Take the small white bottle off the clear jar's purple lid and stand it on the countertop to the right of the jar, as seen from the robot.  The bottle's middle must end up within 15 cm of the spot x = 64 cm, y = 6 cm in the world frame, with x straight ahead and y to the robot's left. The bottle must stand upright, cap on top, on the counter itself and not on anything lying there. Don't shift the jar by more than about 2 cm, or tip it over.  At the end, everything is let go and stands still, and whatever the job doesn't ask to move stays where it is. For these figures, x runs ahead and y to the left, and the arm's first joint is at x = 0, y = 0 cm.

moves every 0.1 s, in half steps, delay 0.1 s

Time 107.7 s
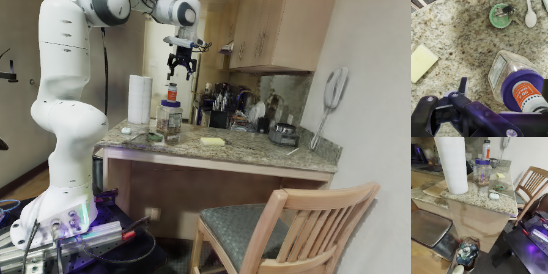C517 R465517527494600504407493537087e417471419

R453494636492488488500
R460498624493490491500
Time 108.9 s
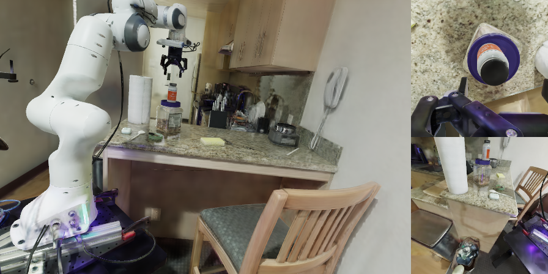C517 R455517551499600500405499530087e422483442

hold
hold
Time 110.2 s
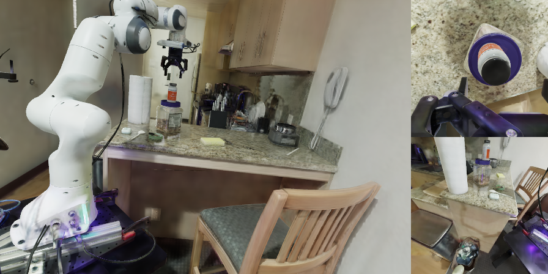C517 R456521553499600499405500531087e423484444

R511586489
R508576484
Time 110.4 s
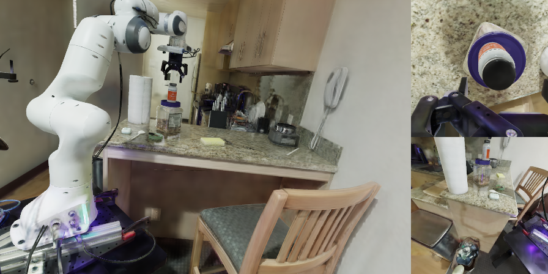C517 R456528554499600498405500531087e422483443

R505552481
R505534481
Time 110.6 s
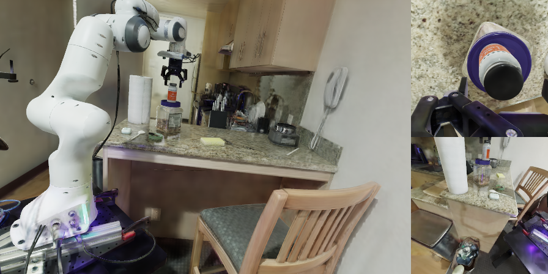C517 R457534554499600498405500531087e422482442

R505518481
R506508483
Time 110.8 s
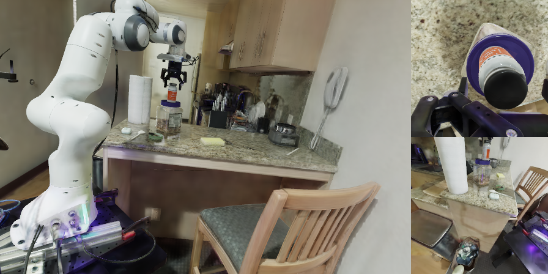C517 R456535553499600498405500531087e422482441

R506504485
R507502488
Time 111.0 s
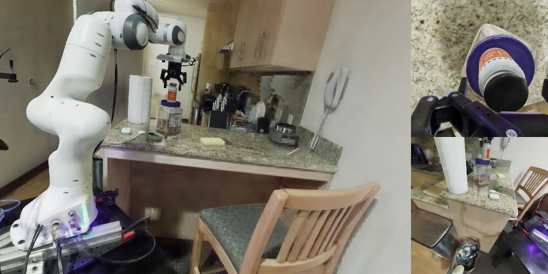C517 R456535553499600498405500531087e422481440

R509502488
R508504490
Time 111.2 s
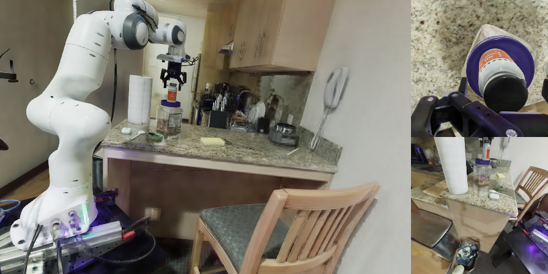C517 R456535553500600498405500531087e421481440

R507506488503498499460
R502508488502498501460
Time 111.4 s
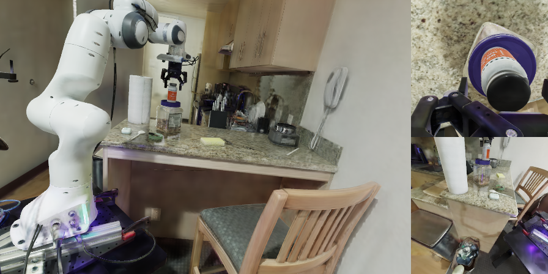C517 R457535552501600500405501531085e421480438

R498508493500498500460
R497508497499498502460
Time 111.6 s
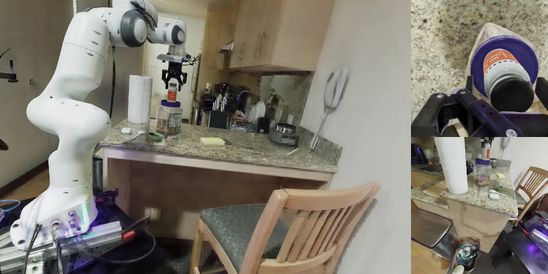C517 R458535551501600500405501531065e421479437

R496504500499498502460
R497502503499498502460
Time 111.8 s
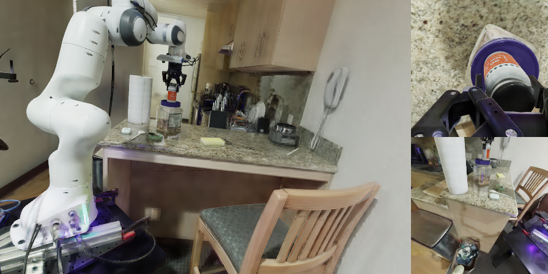C517 R457536551501600500405501530051e421479437

R499502504499500502460
R499502504499500502460
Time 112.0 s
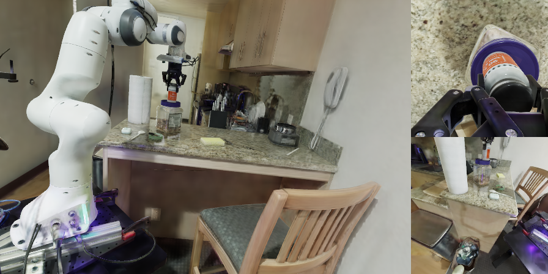C517 R457536551501600500405501530051e421479437

R498502506499500502460
R499502504
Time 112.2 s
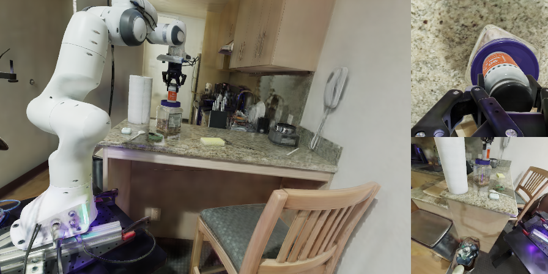C517 R457536551500600500405500530051e421479437

R498502506
R499502504
R499502504
R499500504
R499500504
R499488504
R499476504
R505462498
